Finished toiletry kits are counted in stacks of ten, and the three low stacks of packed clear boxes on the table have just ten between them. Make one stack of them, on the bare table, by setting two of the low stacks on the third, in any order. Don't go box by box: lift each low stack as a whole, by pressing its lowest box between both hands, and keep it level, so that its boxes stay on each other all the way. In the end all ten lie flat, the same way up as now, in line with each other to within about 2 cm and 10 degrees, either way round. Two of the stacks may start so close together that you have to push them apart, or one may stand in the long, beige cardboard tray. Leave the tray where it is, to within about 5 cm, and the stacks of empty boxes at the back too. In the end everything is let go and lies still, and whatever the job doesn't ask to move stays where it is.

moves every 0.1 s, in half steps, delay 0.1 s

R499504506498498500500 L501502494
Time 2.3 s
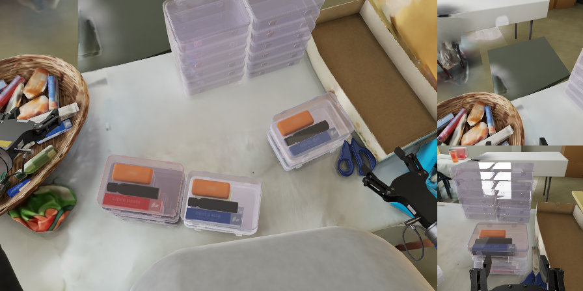C571 R577673302457528586590503544071e595623174 L410669328507557582600500491071e434661203

R498506510496496497500 L504504490
R497516532493486493500 L511512471
R496524550488476490500 L516518454
R494524562488470488500 L518526440
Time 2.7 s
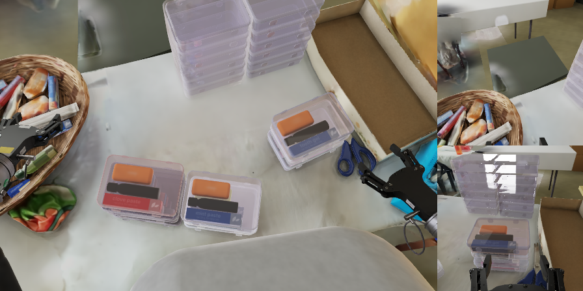C571 R576677307451536579586504551071e602625180 L412671323507557582600500491071e437661198

R495524564486468485500 L519528434
R498520560487468484500 L519532434498500500500
R498516557489468482500 L517532434
R500516549489468482500 L515532436496502499500
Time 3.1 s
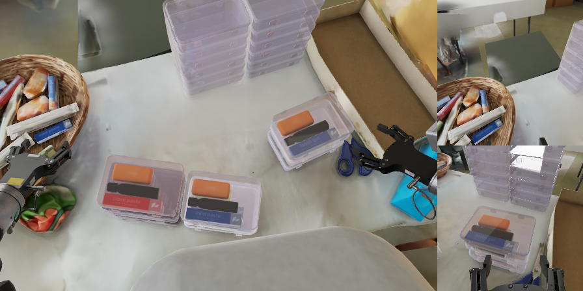C571 R576682317441549564574502567071e617629197 L415676312507557582600501491071e444659187

R501514543489468482500 L513534435
R503510539489468482495 L512532439498500500495
R506508536489468480495 L514534440496500499495
R508508534491470480495 L516534442496500499495
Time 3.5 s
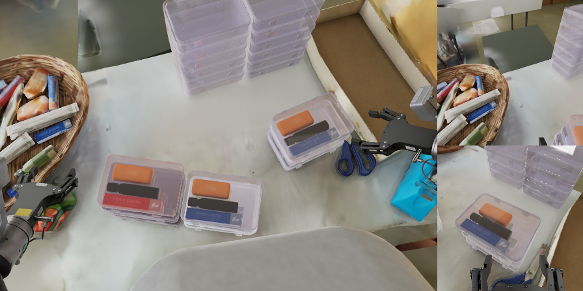C571 R576686324435562544557501582068e629625217 L418682300508559581599501490068e451654175

R509506530493468481500 L516534444
R510504526494468479500 L517534446496500499500
R512502524494468477500 L519534448e512458453
R510502522495468479500 L522534453496502499500e506456454
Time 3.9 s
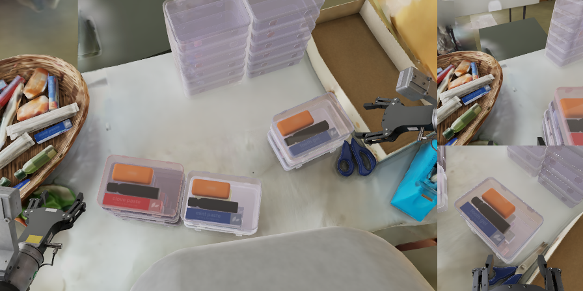C571 R577688328436573525536500593065e634617236 L421689289508560580599501489065e458648166

R512500522497468479500 L528538452494504499500
R510496526499468480500 L532536457
R503492531503470482500 L537536460496500499500
R497494532503470484495 L545538465494500499495e499458467
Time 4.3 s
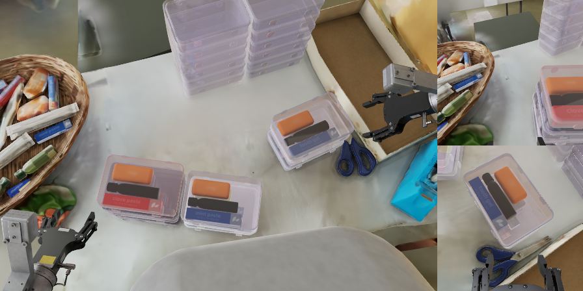C571 R580691330446584506512500599065e633615250 L427695281509561578599501488065e461640159

R497500528503468484495 L550536470496502499495e487458467
R493504529505470485500e476510555 L563536474494504499500
R493508527503470484500e484482558 L567536477494502499500
R499502518502480488500 L544518489e488480486
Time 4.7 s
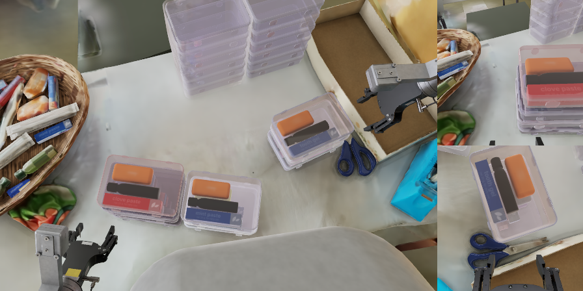C571 R581693334457590495489500599060e628621259 L437702275509564576599501487060e462634154

R498502522504484490500 L546516494498502498500e478482488
R499514520504478489500 L558522494496504501500
R495514519504480489500 L562520494
R495510519504484490500 L551514499
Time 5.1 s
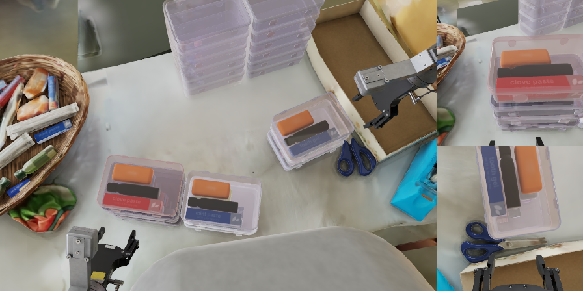C571 R580696337467594491473499596060e625618268 L448707273510566575599501486060e461631152

R495510515501486494500 L542512501498500498500e480496497
R496508511501490494500 L535510500e470498497
R498506512503492494500 L531510497
R497506508503494496500 L525508498
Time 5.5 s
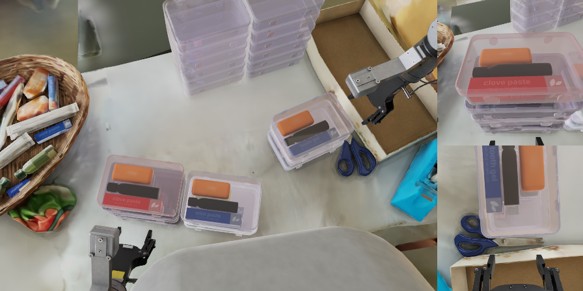C571 R580698339471595490466500594060e623617272 L454708274510566574599500486060e459630152

R497504506500496498500e497482516 L518506499498502500500
R499504506500496498500e497476516 L516504501e482502501
R507498509 L510502502e480502501
R503498507502498498500 L512502502
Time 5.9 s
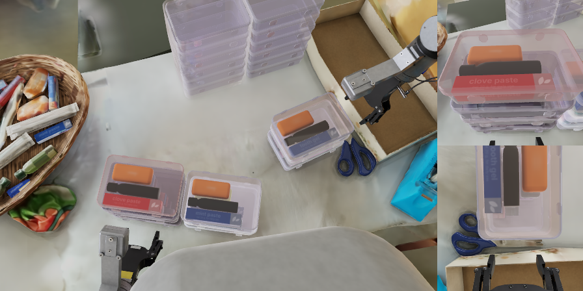C571 R579699340473596489463500593060e622616274 L458709273511567574599500485060e458630152

R499502504500496498500 L512504502
R499504506 L512504502
R497502506500496498500e498482514 L510504502
Re501480508 L504502501e488500500
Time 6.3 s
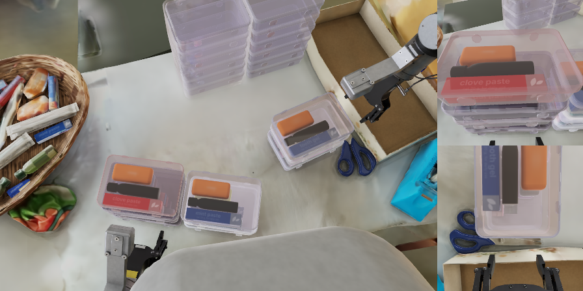C571 R579700341474596489461500592060e621615275 L460710274511567574599500485060e457630152

R503496505 Le488500500
R501498504
hold
hold
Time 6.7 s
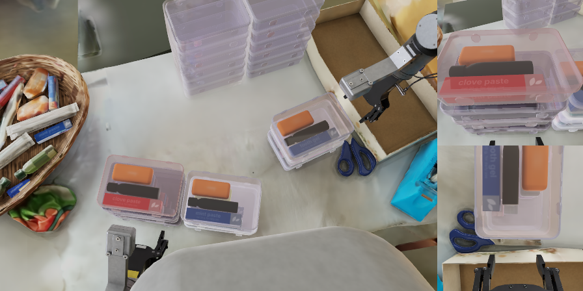C571 R579700341475596489460500592060e621613276 L460710274511567574599500485060e456631152

R498508500 L502506502
R496518497 L502510502
R490544488 L503522507
R485566481 L504532511
R489550480 L503522509
